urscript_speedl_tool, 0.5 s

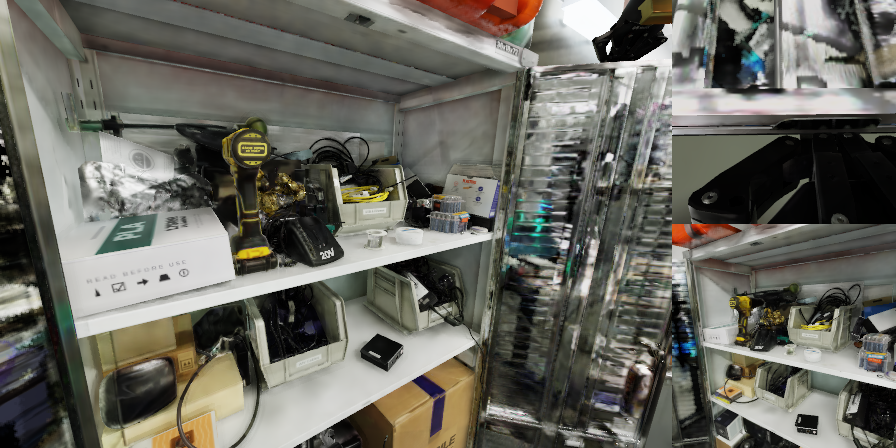R 619 -211 687, 13 72 68, -98 -1 20, 0. Camera 490, 0 21 98, 100 -1 0

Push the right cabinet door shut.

speedl(in_tool([0.125, 0.013, -0.108, 0.02, 0.18, 0.15]), a=5)
rq_move(255)
